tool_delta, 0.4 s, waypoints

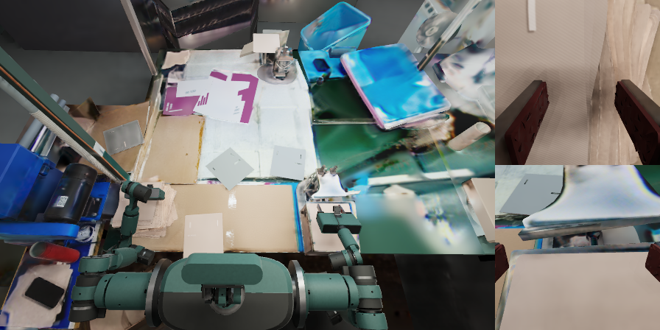R 386 984 301, 0 61 79, 100 2 -2, 86. L -445 1112 383, 1 98 17, 100 -1 2, 40. Camera 1186, 2 89 46, 100 -2 0

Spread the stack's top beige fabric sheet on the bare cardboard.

R501500500500500500500 L498500506500500501498
